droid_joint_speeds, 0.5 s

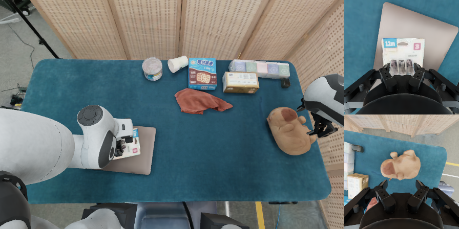R joints 34 3 -58 -133 3 135 3, 461 -466 190, 0 -1 -100, -96 -27 0, 85. L joints -20 4 17 -167 -7 170 32, 336 246 30, 0 0 -100, -95 -30 0, 71. Camera 173 3 832, 37 3 -93, 11 -99 1

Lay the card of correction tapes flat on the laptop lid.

[-0.02, 0.03, 0.00, 0.02, 0.03, -0.01, -0.06, 0.00, 0.00, 0.00, 0.00, 0.00, 0.00, 0.00, 0.00, 0.64]
